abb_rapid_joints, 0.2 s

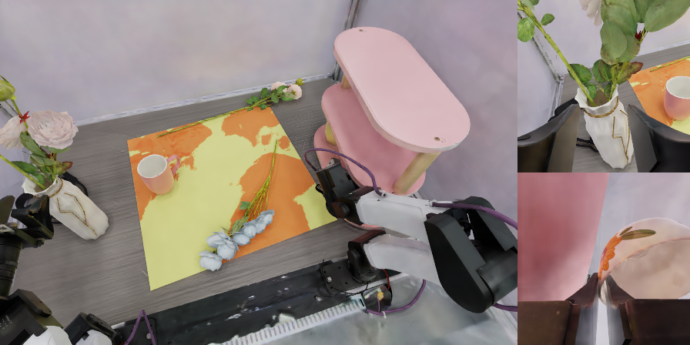R joints 10 60 12 -10 61 -35, 170 -435 68, 40 -82 -41, 18 -37 91, 6. L joints 39 20 25 4 47 5, 238 343 285, 99 -14 10, -11 -97 -20, 49. Camera -124 -3 736, 55 -15 -82, -28 -96 0
T_ROB_R: MoveAbsJ [10.0,60.1,11.9,-9.6,61.1,-35.1], vmax, fine, tool0;
T_ROB_R: g_MoveTo 6.2;
T_ROB_L: MoveAbsJ [39.3,20.4,25.5,4.0,46.8,4.8], vmax, fine, tool0;
T_ROB_L: g_MoveTo 49.1;

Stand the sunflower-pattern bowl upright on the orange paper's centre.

T_ROB_R: MoveAbsJ [10.0,60.1,12.4,-10.0,61.4,-34.8], vmax, fine, tool0;
T_ROB_R: g_MoveTo 0.0;
T_ROB_L: g_MoveTo 50.0;
